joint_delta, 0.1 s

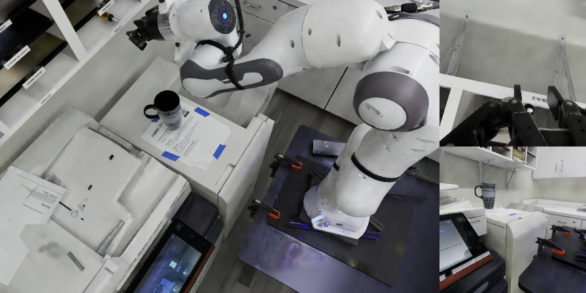R joints 3 -2 -10 -127 -8 184 -6, 707 -72 394, 84 -9 -53, 0 99 -16, 36. Camera 199 413 1020, 19 -38 -90, -89 -45 0

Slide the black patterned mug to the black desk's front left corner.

R562468456503554352374501
